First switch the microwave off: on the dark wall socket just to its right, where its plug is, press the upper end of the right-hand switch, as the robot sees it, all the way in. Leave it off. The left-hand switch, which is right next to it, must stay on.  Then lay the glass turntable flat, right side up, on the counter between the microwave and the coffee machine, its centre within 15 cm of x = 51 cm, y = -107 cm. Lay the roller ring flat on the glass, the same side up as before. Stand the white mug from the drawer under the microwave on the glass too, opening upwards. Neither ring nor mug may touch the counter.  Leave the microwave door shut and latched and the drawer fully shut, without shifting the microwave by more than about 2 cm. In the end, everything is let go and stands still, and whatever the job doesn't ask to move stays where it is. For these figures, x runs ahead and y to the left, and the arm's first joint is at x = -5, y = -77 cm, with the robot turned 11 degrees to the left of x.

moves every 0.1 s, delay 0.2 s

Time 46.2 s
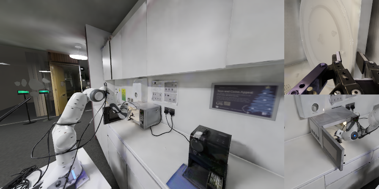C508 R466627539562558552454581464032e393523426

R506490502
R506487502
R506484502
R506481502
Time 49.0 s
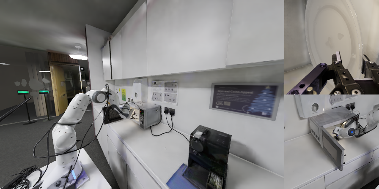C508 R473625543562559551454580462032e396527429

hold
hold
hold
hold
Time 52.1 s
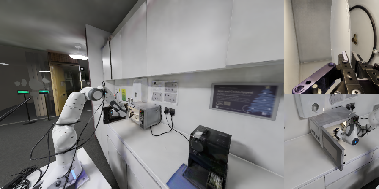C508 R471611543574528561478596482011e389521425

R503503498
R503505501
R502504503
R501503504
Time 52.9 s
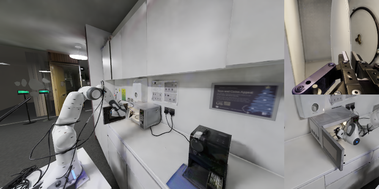C508 R471609541575526561480596483011e388519423

R502500504
R502499504
R501499503
hold
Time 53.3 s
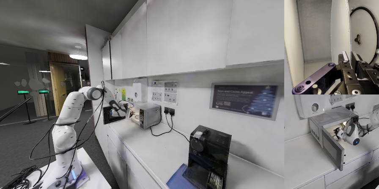C508 R471610541575526561480596483011e388519423

hold
hold
hold
R488501490
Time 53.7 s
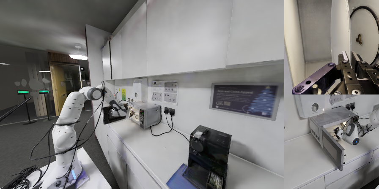C508 R471610542575526561480597484011e388520423

R476501480
R472501476
R465497467
R460493462
R463490463
R460489461
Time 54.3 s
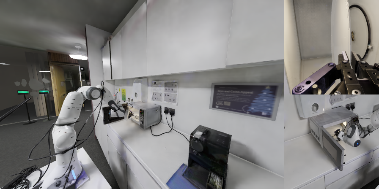C508 R466612539574528561479596482011e386518421

R458489458
R463490462
R461491459
R459491458501503499490
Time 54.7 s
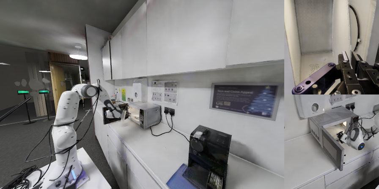C508 R456612532573528562479596481011e380513416

R464491461501503499490
R462490459502503499490
R461489457502503499490
R466489461502503499490
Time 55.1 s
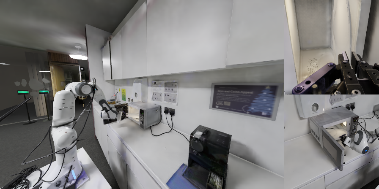C508 R446612524573528562479596481011e374510410

R466489457502506499490
R466489454502509499490
R471489456502509498490
R472489452501514497490
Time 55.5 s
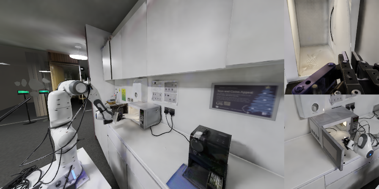C508 R437612517574529561478596481011e368507404

R473489448500518497490
R478489451499518497490
R478489448499521497490
R481489446499524496490
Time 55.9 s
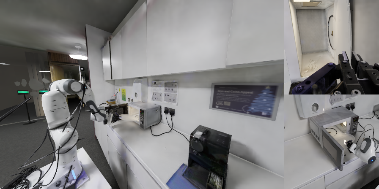C508 R428612507581529552475596486011e361505399

R487490441498527496490
R492491439498528497490
R504493439497527497490
R514493439497526498490
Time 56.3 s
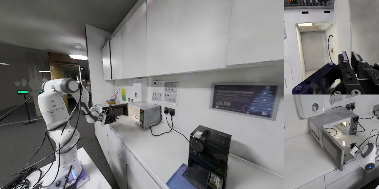C508 R422612495591528531473596493011e356505395

R516493449497521498490
R522494452497518498490
R528495454497517498490
R534497451497518499490
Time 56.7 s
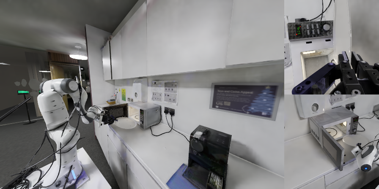C508 R425612482596528509472596500011e355505395

R528497459497514499490
R528499459497514500490
R529499460497514500490
R533500456497516500490
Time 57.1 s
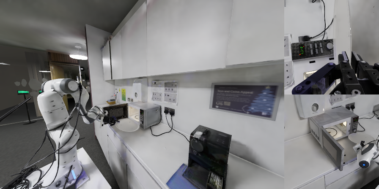C508 R433611472596527495473596504011e357505395

R527500462497513500490
R529502463497513500490
R530502465497513500490
R535502463497514500490
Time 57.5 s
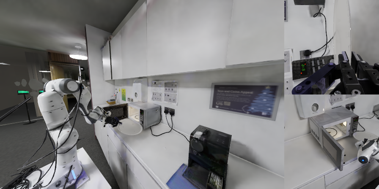C508 R442612463595527484473596507011e358505395

R529501470497511500490
R532502472497511500490
R535502474497510500490
R541502473497510499490
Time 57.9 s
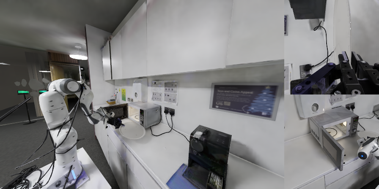C508 R451613454592528473473596510011e361505397

R535502478497508499490
R537504479497507500490
R538506480498506500490
R542507479498507500490
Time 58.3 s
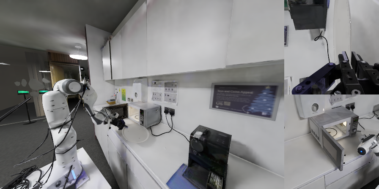C508 R461614447589528464474596512011e366506399

R535506482499505501490
R537509483499505501490
R539510484499505502490
R543511482499505502490
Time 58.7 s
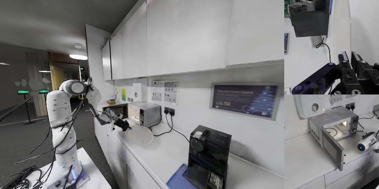C508 R471615442587528458476596513011e371507402

R536510485499504502490
R538511484499504502490
R539511484499504502490
R543512483500505503490
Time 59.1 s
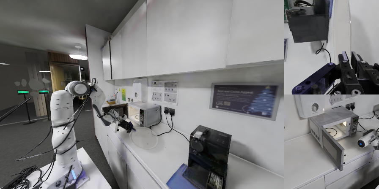C508 R482617437584528454476596515011e378509405

R536510486499504503490
R532517487501503506490
R526522490501502508490
R518519493501500508490
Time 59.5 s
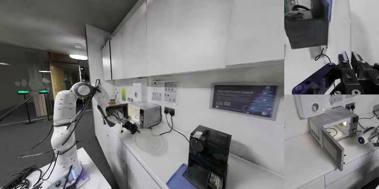C508 R492620433581530450476595518011e384511407

R512519494501500509490
R507520496502500510490
R502523497503499511490
R499527497504499512490
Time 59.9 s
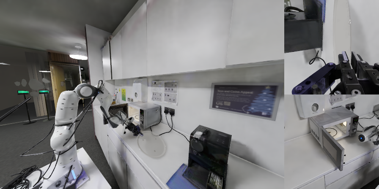C508 R498624431579535450472594521011e388513408

R496528496503500512490
R495524495502501510490
R495523495502501510490
R494523496503501510490
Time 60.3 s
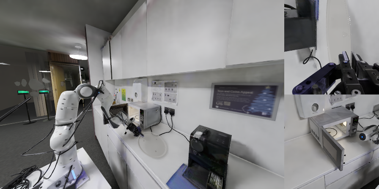C508 R499627432578541452467591524010e389513408

R494523495503501511490
R494523495503501511490
R493525495503501512490
R492526495503501511490
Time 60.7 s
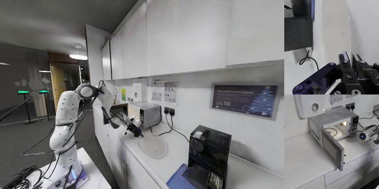C508 R500629432577544453464590525009e390514408

R490526495503501511490
R489526495503501510490
R489526496503501510490
R489526496503501510490
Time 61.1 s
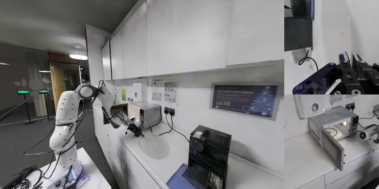C508 R500629432576544453463590525009e391514407

R489526496503501510490
R489525496503501509490
R491521496503501507489
R493514497502501504488
R495507498501500502487
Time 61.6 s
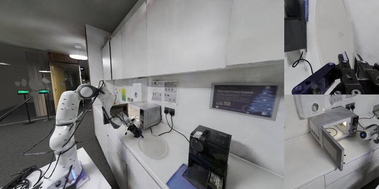C508 R499632432574549453459587527012e391514407

R497502499500500500486
R497501499
R497500499
R497500499500500500514
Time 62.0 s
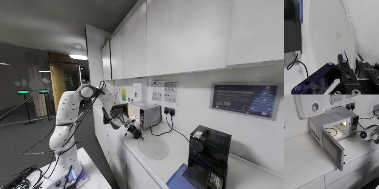C508 R498635431572552453456585528014e392514408

R497499500500500500510
R492499503500500500510
R500500500500500500500
R500500500
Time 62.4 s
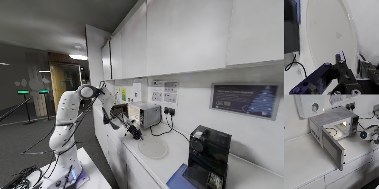C508 R497636431571554454455584529022e392514408

hold
hold
hold
hold
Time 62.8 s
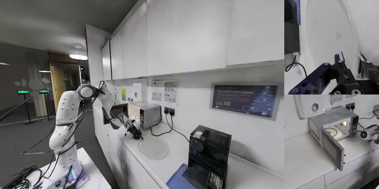C508 R498636431570554454455584530024e392514407

R495498504
R489497507
R484496510
R479494514
R476492516499499499500
R476490518
R471478527501500494500
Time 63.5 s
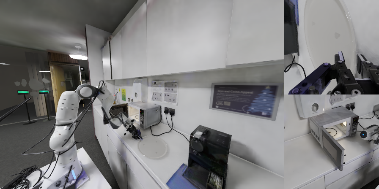C508 R495636432569555454454583532024e390513407

R467466535503500489500
R468459541506501485500
R471454541508503483500
R477454536509503483500
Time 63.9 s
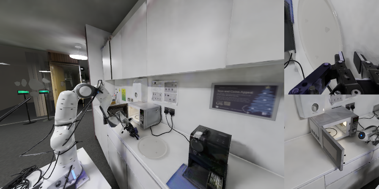C508 R487635440570557457455582536023e387512407

R482458536511504483500
R485462537514505483500
R489467530512504485500
R490470534514504485500
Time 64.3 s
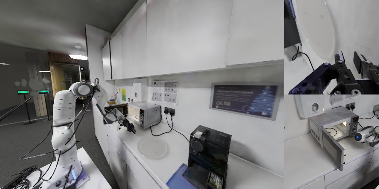C508 R479628453574555462464581547023e381510407

R491471538516505485500
R495473531512504487500
R495473537514504487500
R495474541517504486500
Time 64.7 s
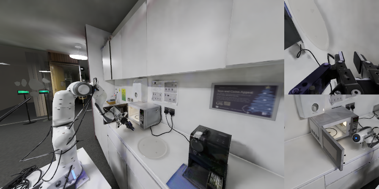C508 R474626462577555468473574561023e378510407

R498476534513503488500
R498478540515502488500
R499479545517502489500
R501481541515502489500
